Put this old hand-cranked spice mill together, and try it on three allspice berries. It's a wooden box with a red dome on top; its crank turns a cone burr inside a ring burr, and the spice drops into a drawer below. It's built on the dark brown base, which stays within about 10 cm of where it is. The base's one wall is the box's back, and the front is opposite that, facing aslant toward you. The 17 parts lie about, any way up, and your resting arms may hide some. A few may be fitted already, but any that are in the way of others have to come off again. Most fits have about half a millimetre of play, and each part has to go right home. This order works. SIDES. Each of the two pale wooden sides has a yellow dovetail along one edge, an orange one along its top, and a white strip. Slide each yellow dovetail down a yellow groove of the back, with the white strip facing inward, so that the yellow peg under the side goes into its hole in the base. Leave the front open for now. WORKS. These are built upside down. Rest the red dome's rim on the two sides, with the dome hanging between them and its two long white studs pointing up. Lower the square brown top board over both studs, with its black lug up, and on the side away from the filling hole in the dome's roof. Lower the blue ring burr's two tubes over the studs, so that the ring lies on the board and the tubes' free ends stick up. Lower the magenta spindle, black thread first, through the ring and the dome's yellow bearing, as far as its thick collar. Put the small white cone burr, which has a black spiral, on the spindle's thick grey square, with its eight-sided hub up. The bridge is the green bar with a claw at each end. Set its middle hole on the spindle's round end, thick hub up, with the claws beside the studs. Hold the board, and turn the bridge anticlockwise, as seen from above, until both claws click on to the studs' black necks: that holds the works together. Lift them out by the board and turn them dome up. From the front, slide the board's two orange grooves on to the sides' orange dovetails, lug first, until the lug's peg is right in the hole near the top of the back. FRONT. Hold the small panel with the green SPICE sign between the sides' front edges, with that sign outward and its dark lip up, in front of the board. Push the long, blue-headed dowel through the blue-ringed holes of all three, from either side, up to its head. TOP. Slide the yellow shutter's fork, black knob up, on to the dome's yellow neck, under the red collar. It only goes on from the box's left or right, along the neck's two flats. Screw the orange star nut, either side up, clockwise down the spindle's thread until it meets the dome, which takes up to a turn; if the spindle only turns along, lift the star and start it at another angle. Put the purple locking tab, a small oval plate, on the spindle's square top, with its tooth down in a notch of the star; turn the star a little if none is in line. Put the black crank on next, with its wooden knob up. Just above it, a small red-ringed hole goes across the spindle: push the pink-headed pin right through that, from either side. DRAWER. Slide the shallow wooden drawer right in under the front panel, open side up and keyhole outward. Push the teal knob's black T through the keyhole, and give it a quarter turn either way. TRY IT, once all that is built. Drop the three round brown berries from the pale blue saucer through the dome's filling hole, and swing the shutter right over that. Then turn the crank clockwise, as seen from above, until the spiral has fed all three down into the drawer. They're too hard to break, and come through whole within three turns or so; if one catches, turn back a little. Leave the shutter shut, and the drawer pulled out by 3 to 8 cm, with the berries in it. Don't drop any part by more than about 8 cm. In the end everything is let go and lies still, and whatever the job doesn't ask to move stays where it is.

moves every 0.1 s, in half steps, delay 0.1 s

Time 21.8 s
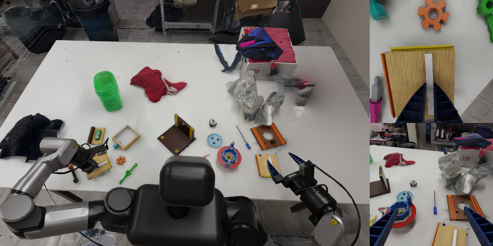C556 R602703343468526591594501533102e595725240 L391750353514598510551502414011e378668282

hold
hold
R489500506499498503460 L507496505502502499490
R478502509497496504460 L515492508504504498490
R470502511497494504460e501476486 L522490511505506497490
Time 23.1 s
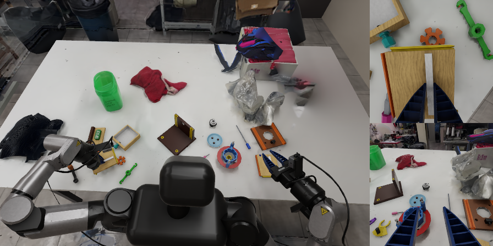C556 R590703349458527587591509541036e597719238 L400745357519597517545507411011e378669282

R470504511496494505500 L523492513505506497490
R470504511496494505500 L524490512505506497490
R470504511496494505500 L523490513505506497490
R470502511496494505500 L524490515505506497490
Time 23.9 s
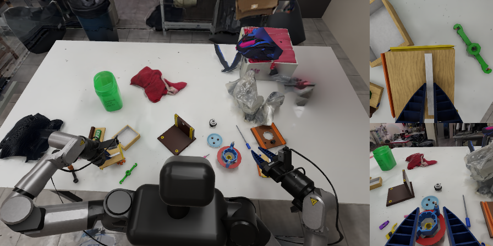C556 R579704354450528582587517547036e601716240 L408741362523595522538512408011e378669283

R471502513497494504500 L523490513506506499490
R470502511497494504500 L523490513506506499490
R470502511497494504500 L523490513505506497490e494512510
R473502512497494504500 L523490513505506497490e494514510
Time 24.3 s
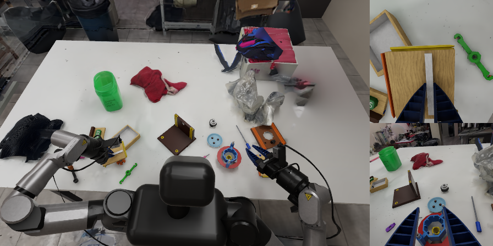C556 R573704356446528580584521549036e604714243 L413739364526593525535515408011e378669284

R473502512497494504500 L523492513506506499490
R470502511497494504500 L522492511506506499490
R470502511496494505500 L522492511504506500490
R470504511496494505500 L523490513504506500490
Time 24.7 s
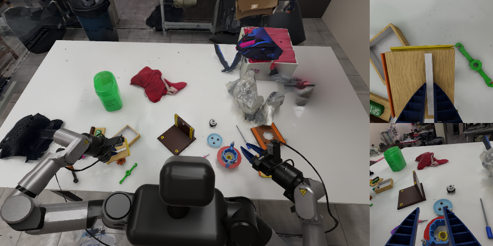C556 R567705358443528577582524552036e606713245 L417737367528592527532518407011e377671286

R473504512497494504500 L523490513506506499490
R472502511497494504500 L521490514506506499490
R470502511497494504500 L523490513506506499490
R470502511497494504500 L523490513506506499490
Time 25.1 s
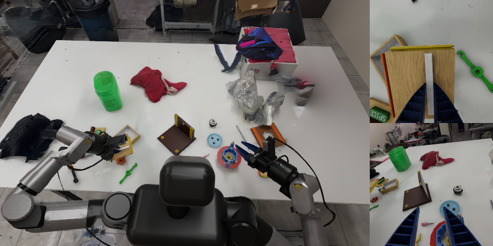C556 R562705361439528574579528555036e609710249 L421735369530591529529521407011e377671287

R472502511496494505500 L520490512506506499490
R473502512495494503500 L521490514506506499490
R471502513496494502500 L523490513506506499490
R470502511497494504500 L523490513506506499490
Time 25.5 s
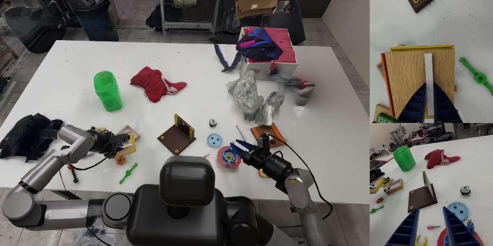C556 R556705363435528571576532557036e612708252 L425733371532589532526524406011e377671289

R471504509496494505500 L523490513506506499490
R472504511496496505500 L523490513506506499490
R470502511497496504500 L523490513506506499490
R470502511496494502500 L523490513506506499490
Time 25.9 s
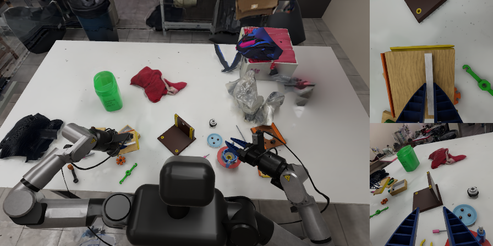C556 R551706366433528568573535558036e615705257 L429731374534588534523528407011e377671291

R472502511496494502500 L523492513506506499490
R473502512497494504500 L523490513506506499490
R473502512496494505500 L522490511506506499490
R472502511496494505500 L523490513509504500490
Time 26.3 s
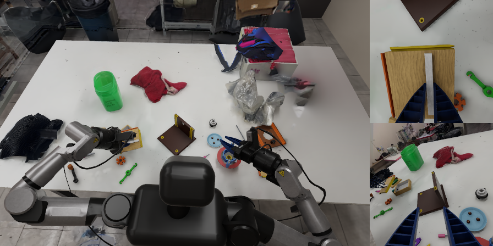C556 R545706368429528565570538560036e617702262 L433729376536586536519531407011e377671293

R472502511496494505500 L523490513507504501490
R472502511496494505500 L523490513506506499490
R473502512495496503500 L523490513506506499490
R473502512495496503500 L521490514506506499490
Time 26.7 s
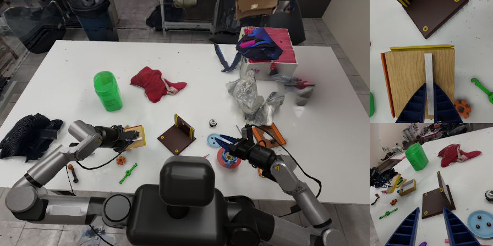C556 R540706370426528561567542561036e619698267 L437727378537584539517535408011e377671295

R473502512497494504500 L523488513506506499490
R473502512497494504500 L521488514507506501490
R473502512495494503500 L521488514509504500490
R472502511495494503500 L523490513508504498490
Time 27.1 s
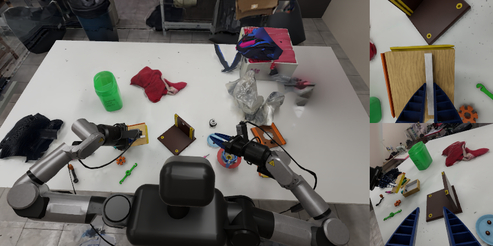C556 R535707372424527559564545562036e620694273 L441725380539583540514538409011e378671297

R474500511496496502500 L522490511506506499490
R474502511496496502500 L523490513506506499490
R473502512497494504500 L523488513507506501490
R473502512496494505500 L521488514507504501490
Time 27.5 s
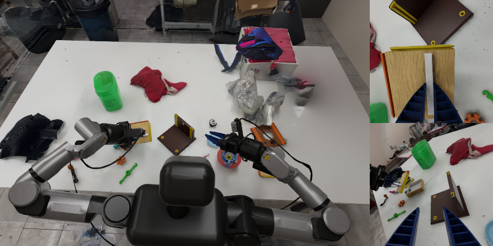C556 R529707375421527555561548563036e621689279 L445723382541581543512542410011e378670299

R473502512495496503500 L523488513506504499490
R473502512496496502500 L523490513506506499490
R473502512496494502500 L523490513508506498490
R475500513496494502500 L521488514509504500490
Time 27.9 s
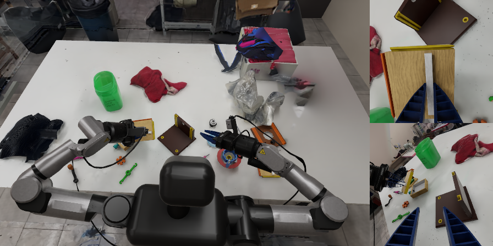C556 R523707377418527551557552564036e621685287 L449721384542579545509545411011e379670302

R473498514497494504500 L523490513507504501490
R473498512497494504500 L524490512507506501490
R471498513497494504500 L524488512506506499490
R471498513496494502500 L523488513506506499490
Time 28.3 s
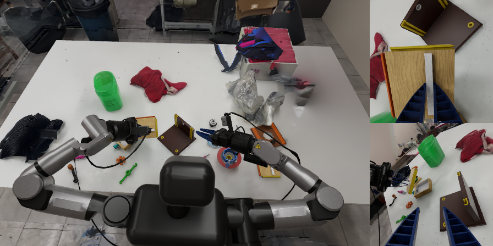C556 R518708379416527547553555564036e620684294 L453719387544577547507550414011e379670305

R472498511496494502500 L521488514508504498490
R472498511497494504500 L521488514509504500490
R472500511497494504500 L524488510507504501490
R472500511496494505500 L525488509506506499490
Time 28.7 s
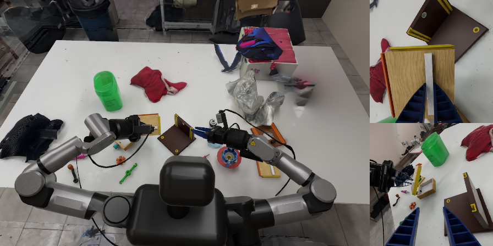C556 R512708382413526543549558565036e618688302 L457716390546574550504554416011e380670308

R471498513495494503500 L524490512508506498490
R471500513496494502500 L523490513509504500490
R473498512497494504500 L523490513507504501490
R472500511495496503500 L524488510507506501490
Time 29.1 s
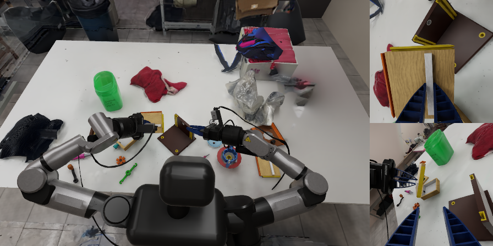C556 R507708384411525538545561565036e616692309 L462715392547571552502558419011e381670310

R473500512496496502500 L522488511506504499490e509488509
R482500505 L514492509e507488505
R485502506496496502500 L511494508504502500490
R483502507496496502500 L516492509506504499490
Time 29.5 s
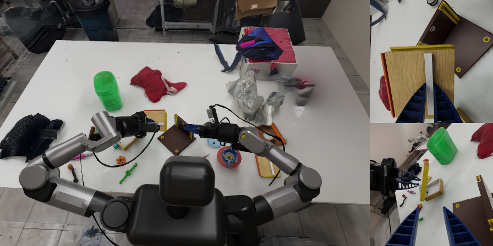C556 R502708386410525536543563565036e614694314 L465713393548570553500561420011e383668312

R481500510496496502500 L516492509504504500490
R481500508 L514494509504502500490
R483500507498496501500 L511494508
R485500506e489516517 L513496507504504500490
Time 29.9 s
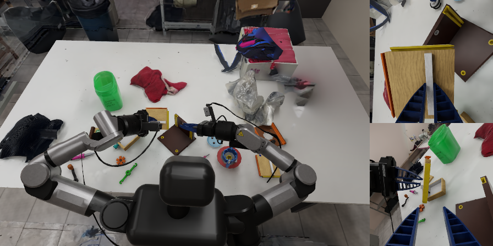C556 R499709388409525532541565564036e611696319 L468711395550567555500563422011e384668314

R488500507497498504500 L512496505
R489498506 L510496506504502500490
R491502505498498501500 L510496506
R491502505 L511496503
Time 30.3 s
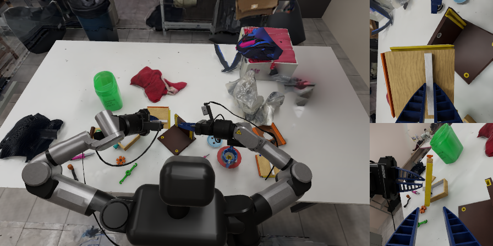C556 R496709389408524531539567564036e609699321 L469710396550566555499565424011e384668315

R491500505498498501500 L509496504503502501490
R490500503 L507496505
R490500503498498501500 L507496505504502500490
R490500503 L507496505
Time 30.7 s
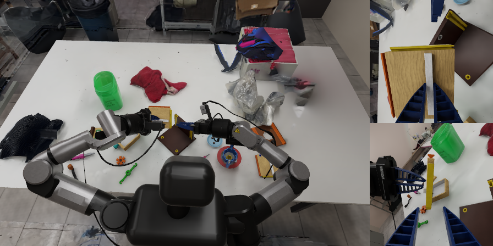C556 R495709390407524529538568563036e608700323 L471710397551566556498566425011e385667316

R491502505498498501500 L509496504
R491502505 L509498504
R491500505498498501500 L507496505503502501490
R490500503 L507496505
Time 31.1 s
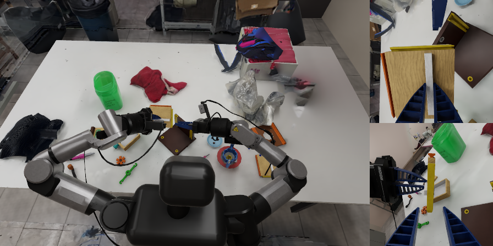C556 R493709390407524528536568563036e606701325 L472709397551565556497567425011e385667317

R490500503498498501500 L507496505504502500490
R494502501 L506496503
L504498500
hold
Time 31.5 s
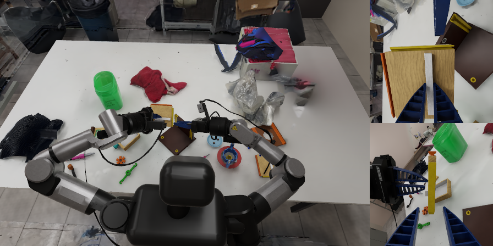C556 R492709391407523527536569563036e605701326 L473709398552564557497568427011e386667317

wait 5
R490502503
R482504505
R479504507
R480504506498498501500
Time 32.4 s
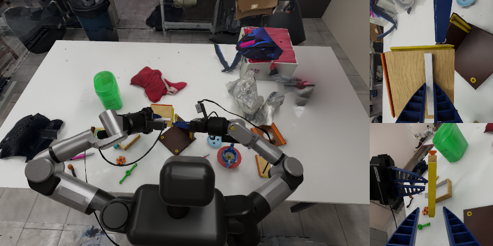C556 R489710391407523527535569563036e604702328 L473709398552564557497568427011e386667317

R484504504
R487504505
R487504505
R489504506
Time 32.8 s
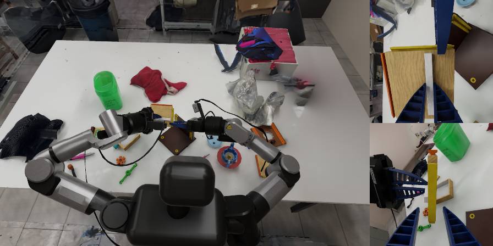C556 R486711392406523526534570563036e602702330 L473709398552564557497568427011e386667317

R493502504
R493502504
R491502505
R490502503
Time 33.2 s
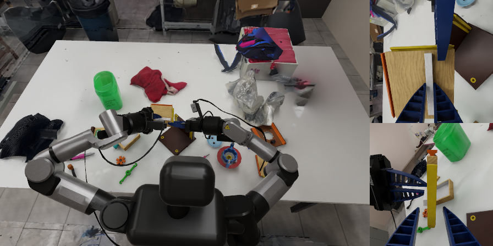C556 R484711393406523526534570563036e600703331 L473709398552564557497568427011e386667317

R491500505
R491502505
R493502504
R492502502
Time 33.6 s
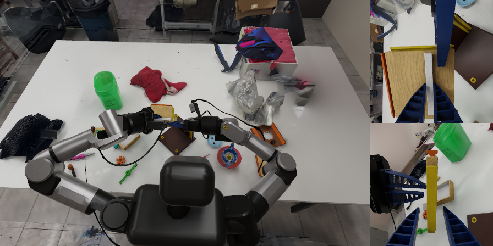C556 R482712393406523526534570563036e599703332 L473709398552564557497568427011e386667317

R491502505
R491502505
R491502505
R492502502
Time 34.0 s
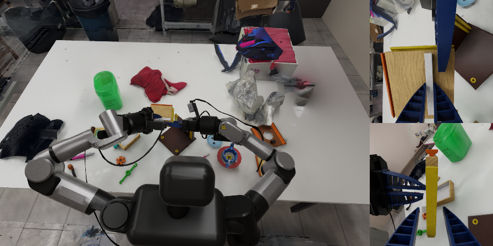C556 R481712394406523526534570563036e598703333 L473709398552564557497568427011e386667317

R496500502
hold
R501498502499500498463
R500500500499500498463
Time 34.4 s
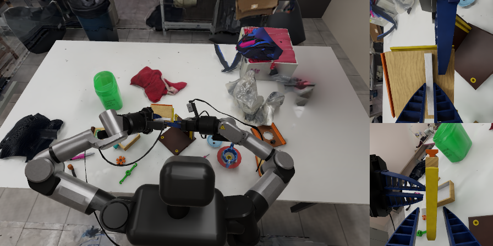C556 R480712394406523526535570563029e598703334 L473709398552564557497568427011e386667317

R500500500500502500478
R500500500500500500488
R500500500500500500488
R500500500500500500488
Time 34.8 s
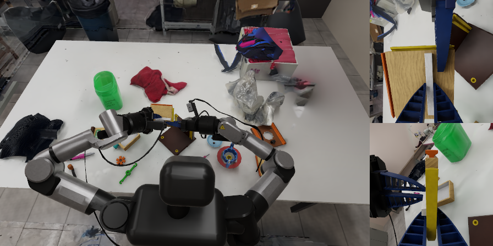C556 R480712394406524526535570563012e598702334 L473708398552564557497568427011e386667317

hold
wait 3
L498500501500500500514
L498500501500500500513
L500500500500500500510
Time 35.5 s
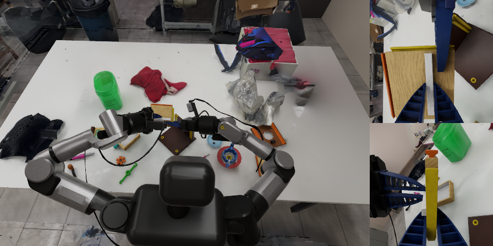C556 R480712394406524526535570563012e598702334 L473708398552564557497568427016e386667317

hold
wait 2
L487486489
L475472475
L471464470
